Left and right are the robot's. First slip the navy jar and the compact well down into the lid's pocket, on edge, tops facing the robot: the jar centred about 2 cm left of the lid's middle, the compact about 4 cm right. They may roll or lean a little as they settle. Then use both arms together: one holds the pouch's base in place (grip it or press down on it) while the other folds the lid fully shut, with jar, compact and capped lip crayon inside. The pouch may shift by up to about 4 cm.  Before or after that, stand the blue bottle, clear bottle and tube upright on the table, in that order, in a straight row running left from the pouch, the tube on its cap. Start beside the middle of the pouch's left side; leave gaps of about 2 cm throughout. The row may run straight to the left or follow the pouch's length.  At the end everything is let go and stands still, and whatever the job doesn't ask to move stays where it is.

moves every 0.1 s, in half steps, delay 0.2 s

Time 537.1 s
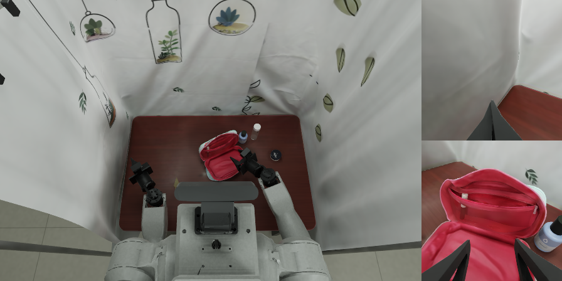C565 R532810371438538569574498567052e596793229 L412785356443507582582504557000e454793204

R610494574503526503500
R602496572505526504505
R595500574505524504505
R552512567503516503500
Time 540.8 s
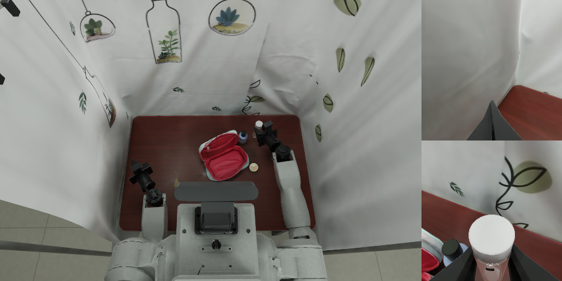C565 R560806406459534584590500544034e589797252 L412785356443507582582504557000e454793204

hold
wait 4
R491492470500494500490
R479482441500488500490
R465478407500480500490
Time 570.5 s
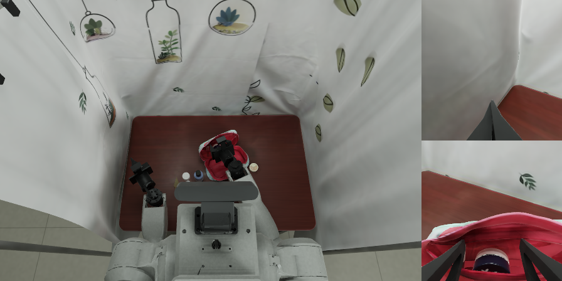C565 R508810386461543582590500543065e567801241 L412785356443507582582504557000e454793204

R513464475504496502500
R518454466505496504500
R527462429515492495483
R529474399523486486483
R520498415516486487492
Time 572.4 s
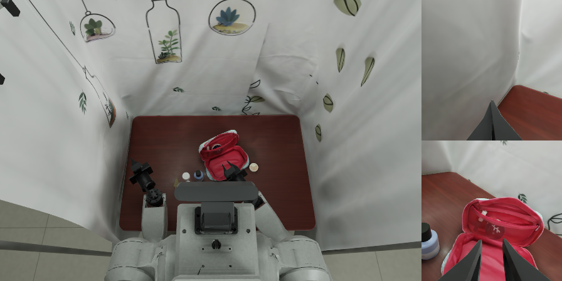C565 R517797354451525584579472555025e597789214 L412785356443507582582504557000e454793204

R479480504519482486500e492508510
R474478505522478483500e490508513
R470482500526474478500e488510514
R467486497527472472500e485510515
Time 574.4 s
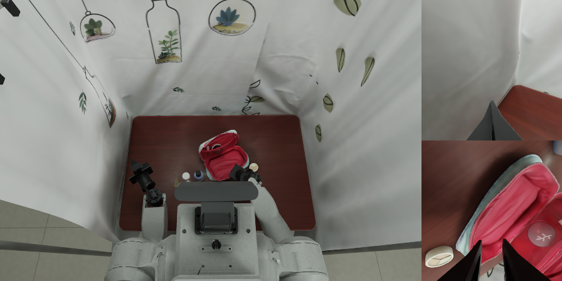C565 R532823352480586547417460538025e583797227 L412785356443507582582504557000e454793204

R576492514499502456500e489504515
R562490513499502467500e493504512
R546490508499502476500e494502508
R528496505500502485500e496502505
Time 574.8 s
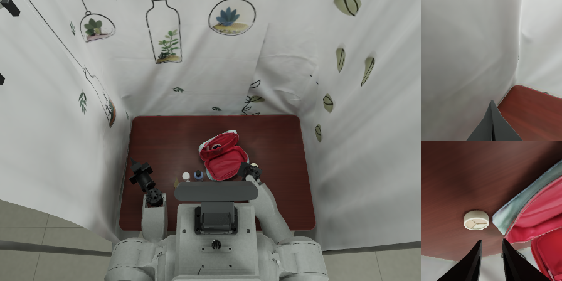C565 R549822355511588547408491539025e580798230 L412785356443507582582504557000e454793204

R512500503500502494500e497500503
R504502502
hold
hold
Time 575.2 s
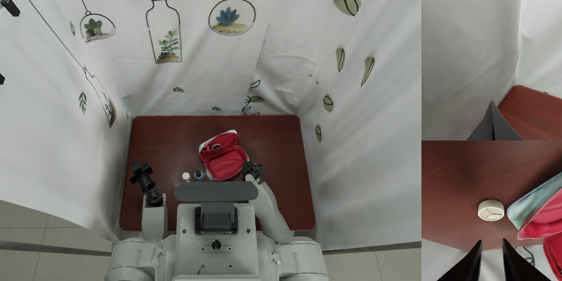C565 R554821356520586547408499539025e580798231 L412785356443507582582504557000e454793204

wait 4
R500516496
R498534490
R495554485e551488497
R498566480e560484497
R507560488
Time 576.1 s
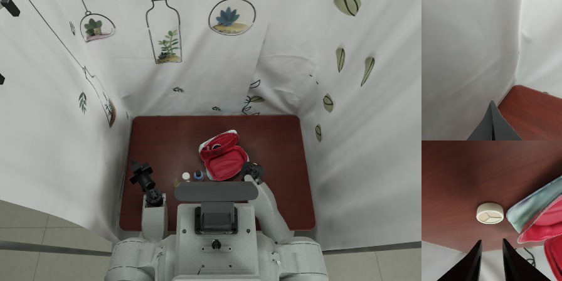C565 R553824356520586548408499540025e581798231 L412785356443507582582504557000e454793204

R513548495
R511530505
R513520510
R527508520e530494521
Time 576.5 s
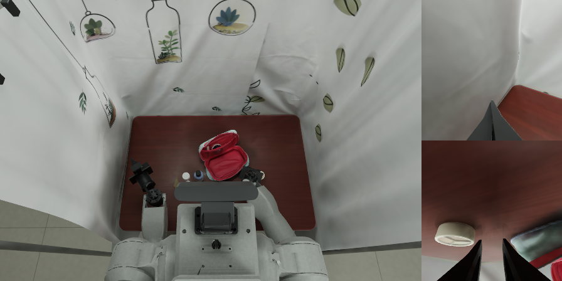C565 R554835354520586547408500540025e588796231 L412785356443507582582504557000e454793204

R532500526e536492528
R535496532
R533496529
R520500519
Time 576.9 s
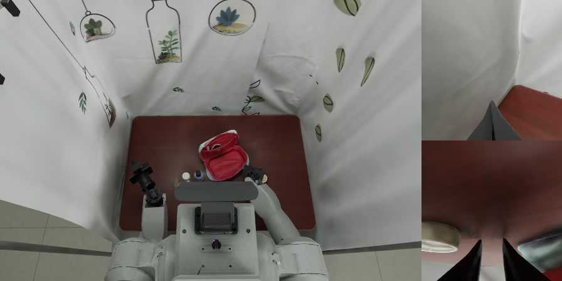C565 R558837357521586547408500540025e592795233 L412785356443507582582504557000e454793204

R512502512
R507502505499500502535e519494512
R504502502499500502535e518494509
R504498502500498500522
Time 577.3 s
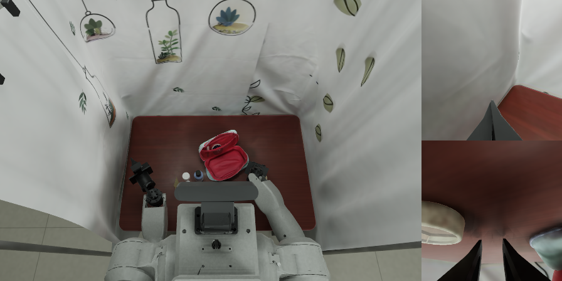C565 R561836361520586547408500540031e594795236 L412785356443507582582504557000e454793204

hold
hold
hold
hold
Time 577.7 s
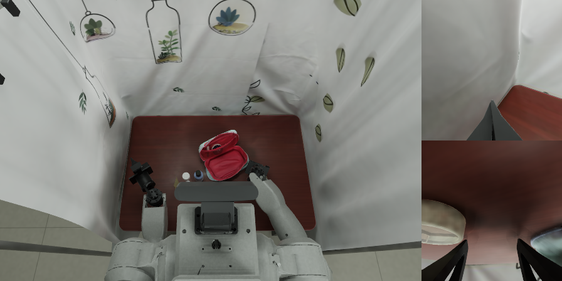C565 R562837362520586547408500540058e596794238 L412785356443507582582504557000e454793204

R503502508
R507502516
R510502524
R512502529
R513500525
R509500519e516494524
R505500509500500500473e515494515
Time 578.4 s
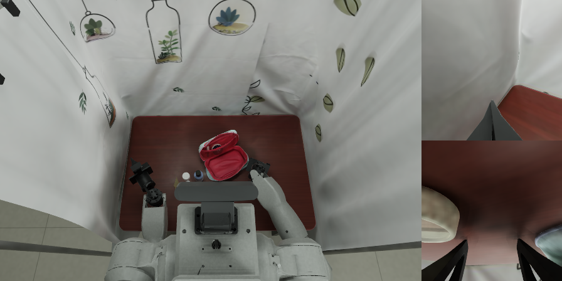C565 R564837366520586547408500540058e596794240 L412785356443507582582504557000e454793204

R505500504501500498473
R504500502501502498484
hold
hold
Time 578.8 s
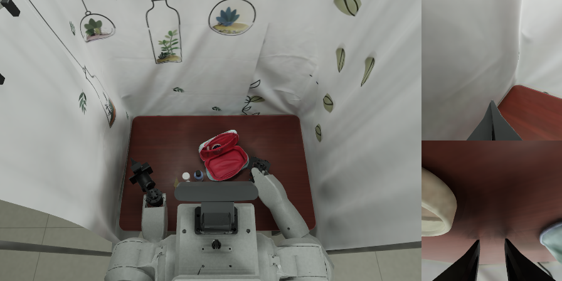C565 R565837367520586547408500539029e598794243 L412785356443507582582504557000e454793204

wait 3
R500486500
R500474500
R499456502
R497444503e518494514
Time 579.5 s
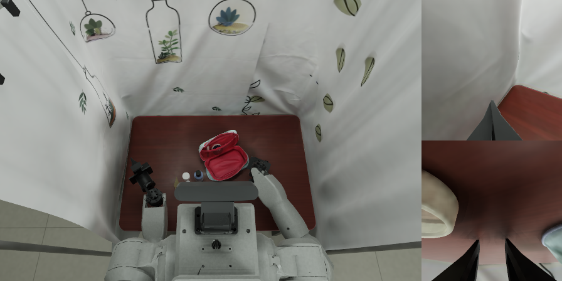C565 R565837367521586546408501540030e598794243 L412785356443507582582504557000e454793204

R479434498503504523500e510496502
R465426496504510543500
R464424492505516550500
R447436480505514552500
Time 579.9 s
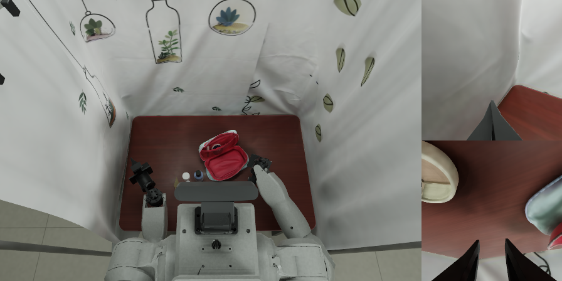C565 R563826367514588546410492543030e598794244 L412785356443507582582504557000e454793204

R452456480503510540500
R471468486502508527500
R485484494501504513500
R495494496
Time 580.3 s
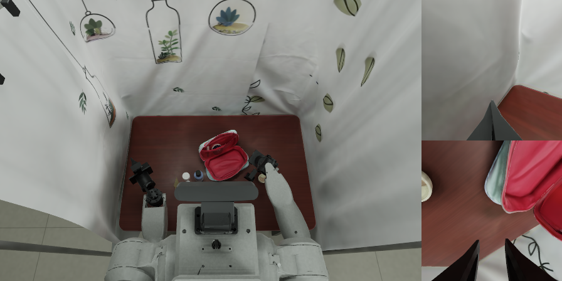C565 R556814365492587549421465550030e593796239 L412785356443507582582504557000e454793204

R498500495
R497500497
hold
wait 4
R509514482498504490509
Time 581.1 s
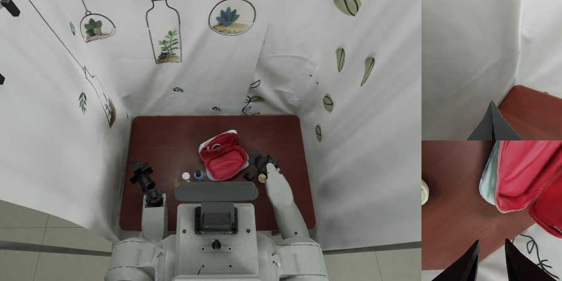C565 R555813365489587549423462551030e591796238 L412785356443507582582504557000e454793204

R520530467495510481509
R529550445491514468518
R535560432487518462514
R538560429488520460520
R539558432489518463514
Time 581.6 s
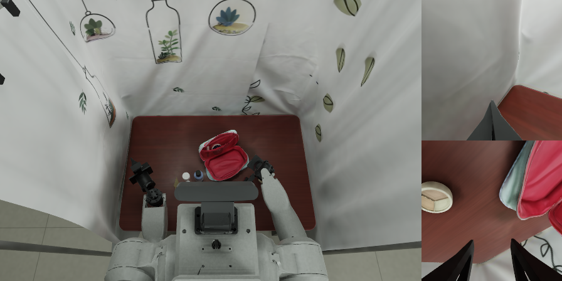C565 R559819358506589546422476558047e591796233 L412785356443507582582504557000e454793204

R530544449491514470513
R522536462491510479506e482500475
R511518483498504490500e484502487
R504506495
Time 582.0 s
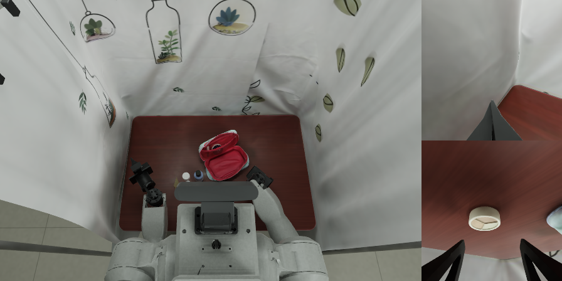C565 R564827346530587539426496567066e590795226 L412785356443507582582504557000e454793204

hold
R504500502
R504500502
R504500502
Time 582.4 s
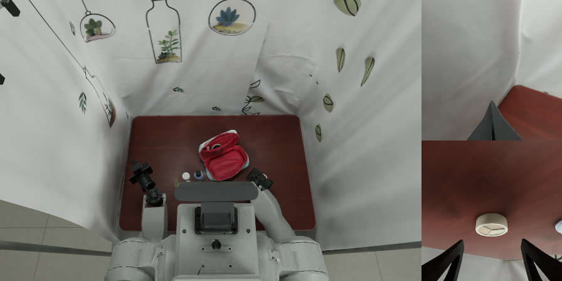C565 R565829344534587537427499569068e588795225 L412785356443507582582504557000e454793204

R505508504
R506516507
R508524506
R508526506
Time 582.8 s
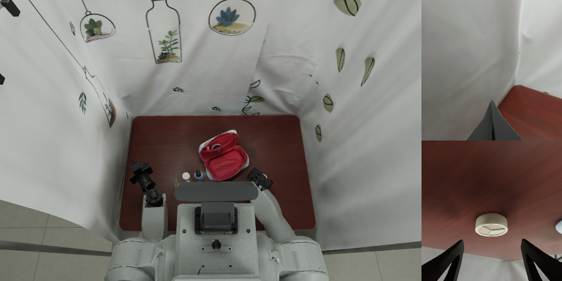C565 R565830345534586537427499569068e588795225 L412785356443507582582504557000e454793204

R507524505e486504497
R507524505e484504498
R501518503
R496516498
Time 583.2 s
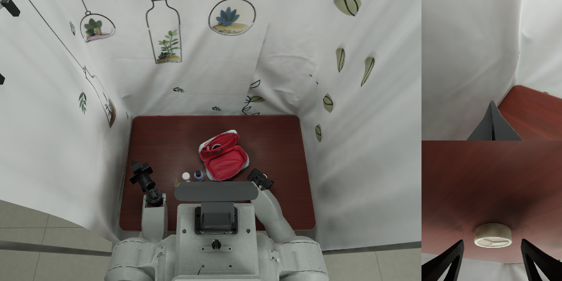C565 R568834346535586537427499569068e588795225 L412785356443507582582504557000e454793204

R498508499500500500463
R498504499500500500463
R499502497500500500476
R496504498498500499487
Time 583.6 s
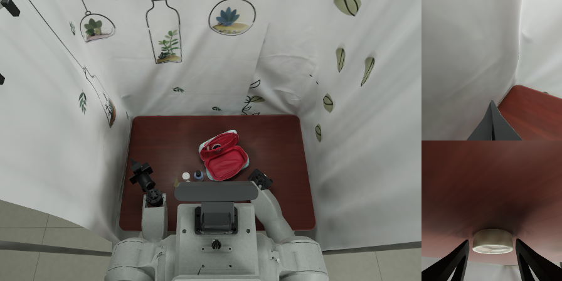C565 R568836346535586537427500569050e586795225 L412785356443507582582504557000e454793204

R496504498498500499487
R496502498499500502487
R499490497
R499476497
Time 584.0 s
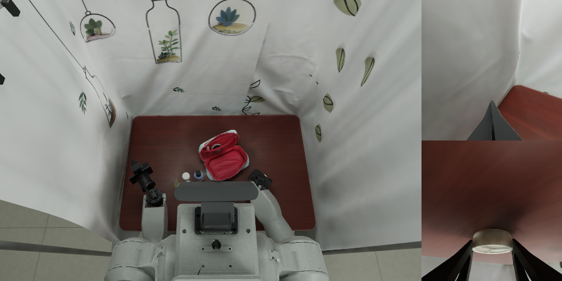C565 R568836346535586538427500569045e586796225 L412785356443507582582504557000e454793204

R498458499
R498444504
R491446501507506525490e467504480
R486454497513514547490e454502459
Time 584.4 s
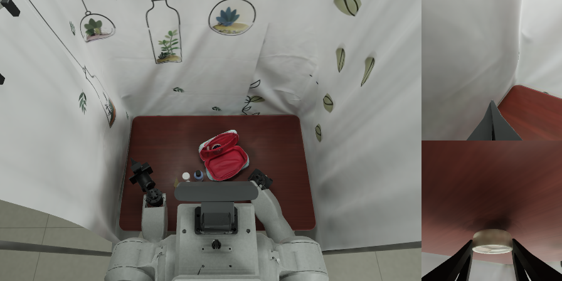C565 R568833345535587536428501569045e585796224 L412785356443507582582504557000e454793204

R482458486515518558490
R473468476512516559490
R480464481513516557490
R485462485511518557490
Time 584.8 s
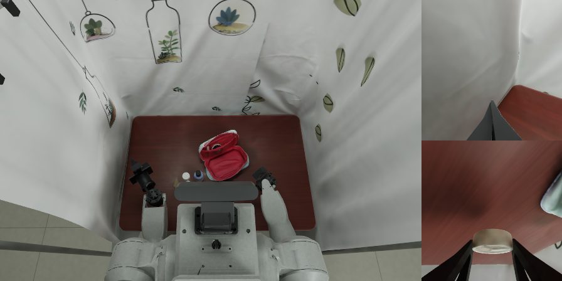C565 R565824345510591541438473574045e579796218 L412785356443507582582504557000e454793204

R486470488508514542490
R489480491507510529490
R492490494505504515490
R499494497
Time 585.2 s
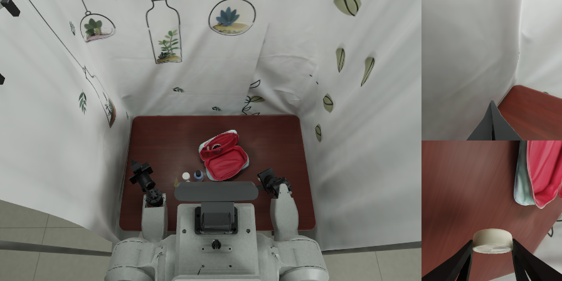C565 R563818343484586548459450576045e572795211 L412785356443507582582504557000e454793204

R500496500
R502496501
R502494501
R502494501
R501496503
hold
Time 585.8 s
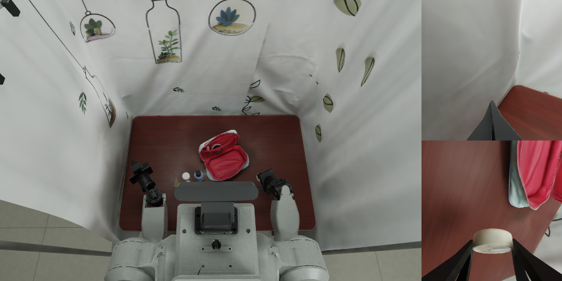C565 R562817342480585550463447576045e570794209 L412785356443507582582504557000e454793204

hold
R494498504501500503490e501502503
R476492516505504515490e499504508
R452482537509512530490e493506517
R431468556514518545490e489510526
R420456569516524556490e486512533
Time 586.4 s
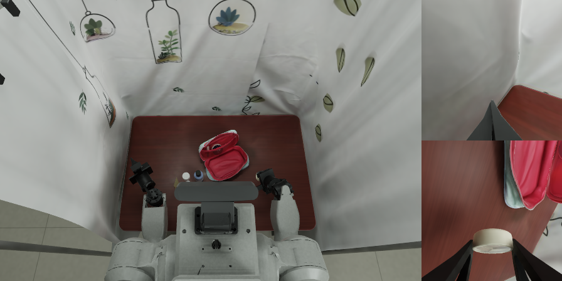C565 R559815344476582552468443576045e570794210 L412785356443507582582504557000e454793204

R420448577515532564490e483514536
R427442582510538569490e481514542
R437442584505540571490e479514545
R450448583500544569490e478514547
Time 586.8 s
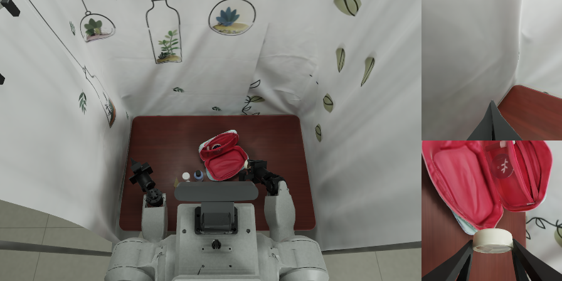C565 R544805357458562566509430571045e568796216 L412785356443507582582504557000e454793204

R462462577492544566490e478514547
R467476569485542563490e478512547
R474494558477540555490e480510548
R474506548472536547490e481508546
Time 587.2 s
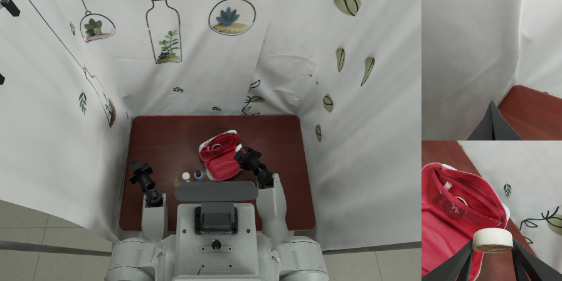C565 R534796373455541579561449561045e564799224 L412785356443507582582504557000e454793204

R472516536471528540490e481508542
R471520527472522532490e483506536
R475522518476516522490e487504531
R476516510481510516490e490502524
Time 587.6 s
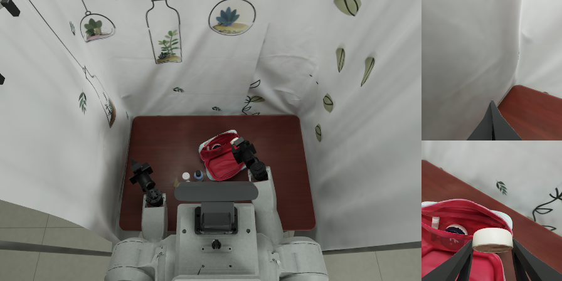C565 R530798381461543581586485549045e561800231 L412785356443507582582504557000e454793204

R484510507487506510490e494502515
R492504503496502505490e497500507
R497500503
hold
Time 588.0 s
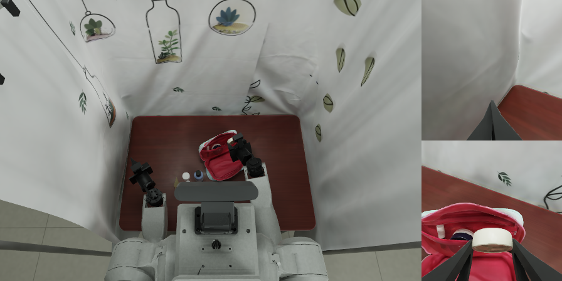C565 R526801383462549578590499544045e559801235 L412785356443507582582504557000e454793204

hold
hold
hold
hold
hold
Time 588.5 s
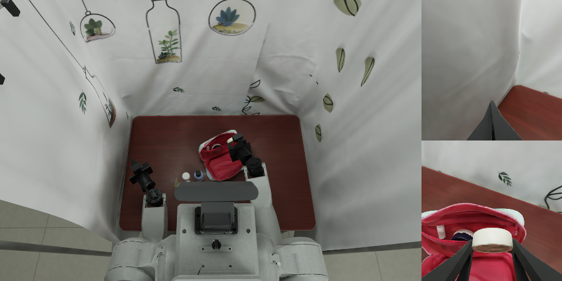C565 R526801383462549578590499544045e559801236 L412785356443507582582504557000e454793204

R495502513
R489506521
R482510534
R480510537500498500490
R486518529494498498490
R494524519493500495490
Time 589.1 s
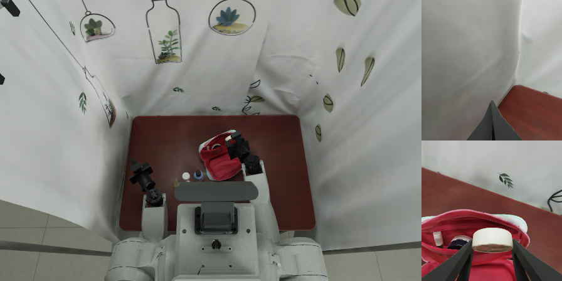C565 R524802386461549578590500544045e558801239 L412785356443507582582504557000e454793204

R499528508492500494490
R497530501490500494490
R500522500492500494490
R501512503
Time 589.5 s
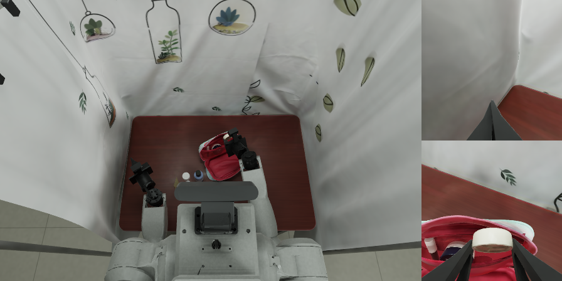C565 R522807390462553576589500545045e557802244 L412785356443507582582504557000e454793204

R504506502
R504504500
R504502500
R503502499
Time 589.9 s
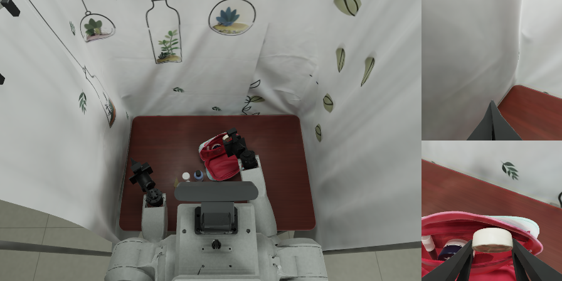C565 R521809390462556574589501545045e557802245 L412785356443507582582504557000e454793204

hold
hold
hold
R503500499498500499514
R500500500500500500511
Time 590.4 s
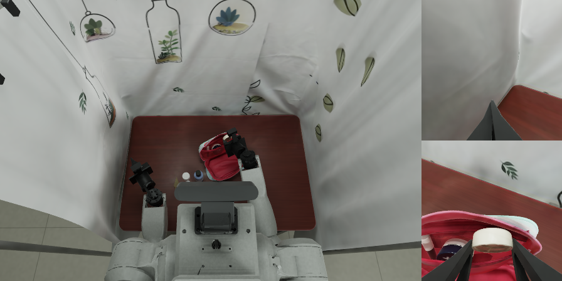C565 R522809391463556574589500545045e557802245 L412785356443507582582504557000e454793204

R500500500500500500509
hold
hold
hold
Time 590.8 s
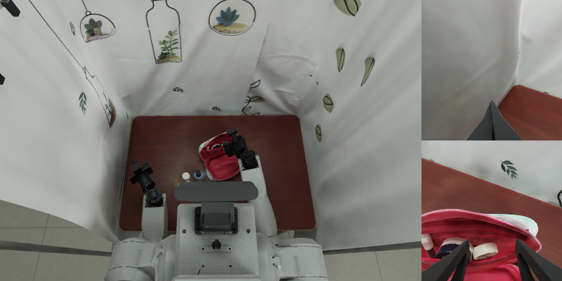C565 R522810390463556574589500545055e557802245 L412785356443507582582504557000e454793204

R502488494504500502500 L535504493496512500500
R505478487506500502500 L568508487492524499500
R513464475511502505500 L607514477487538499500
R516454466512502507500 L619516469485542500500e442466437
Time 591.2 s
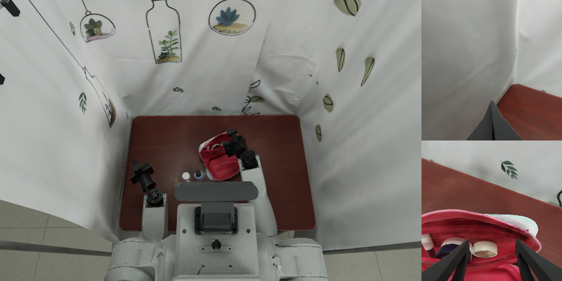C565 R522809390463556574589500545055e558802244 L416785356447508584585504553000e452792202

R518466488499484513485 L626516468482546501500e436466445
R519478517486466518485 L628514468482546501500
R538476548485462515477 L625512469485544500500
R549472559488464512487 L627512470485544500500
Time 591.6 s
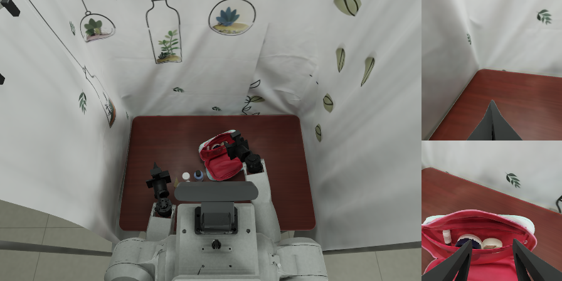C565 R522802385456550575587503549048e559801240 L438789352471517594596507528000e445787193

R526486552485460515478 L624516471483546499500
R520498551482460517487 L621518474485546500500
R510510558482460517491 L615530478487544501500
R504514564484460517500 L613540482487544501500
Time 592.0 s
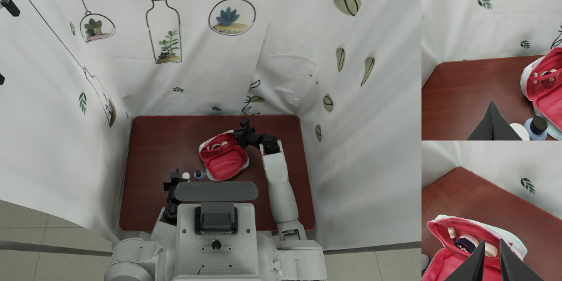C565 R528799394429550549565522572013e580798263 L467793345506530595599507492000e435784190

R495528569484460517500e529448633 L601556492487540501500
R489536573482458518500e509438646 L595574496488536502500
R489532564484464517494e496442630 L589586500488534502500
R492524557486470514494e487446616 L586592501489534500500
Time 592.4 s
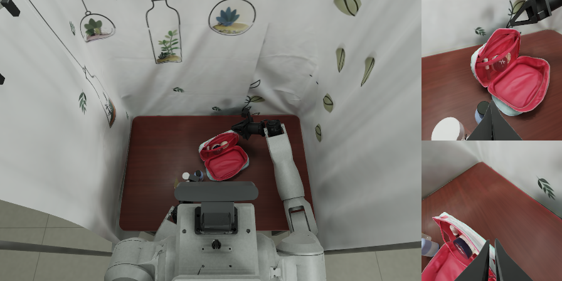C565 R527803402415546524543536583007e588791283 L490801341533538586593504462000e427786196

R498512542492482510500e489462578 L560572505493526501500
R499498528498492506500e494478541 L538550507496516500500
R498492510 L517522505498508499500
R494500498 L507504505
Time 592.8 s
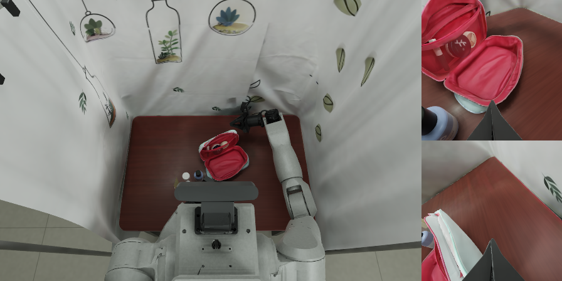C565 R526808411410542507527544585000e587784298 L505819340550545574583500444000e425790205

R497502497
R497500497
hold
hold
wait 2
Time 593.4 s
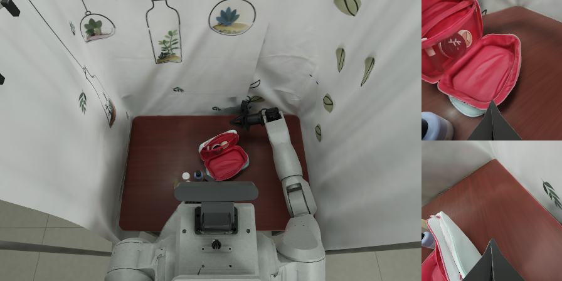C565 R526807411409541507526544586000e587783300 L507820341551545573582500442000e424791207

hold
R498502499 L506510507
R496504498 L512522512
R493508495 L520536519
R490512492 L525540523
R489514491 L518534518
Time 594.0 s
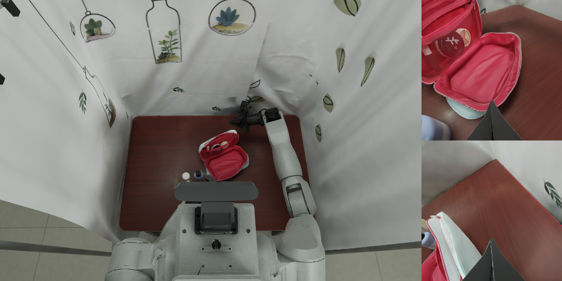C565 R525807411409541506526545586000e586783300 L508823342552545572581500442000e425791209

R489514491 L506524511
R489510491 L500518504
R489508489 L499518502
R495504481 L499514502
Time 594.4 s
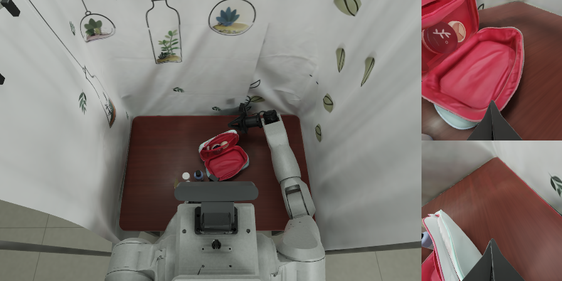C565 R523810409409540506525545585000e586784298 L511828345553545573581499442000e428793212

R500498474 L498514499
R510494461 L498514499
R516492446 L499514497
R526494433502504496500 L499514497
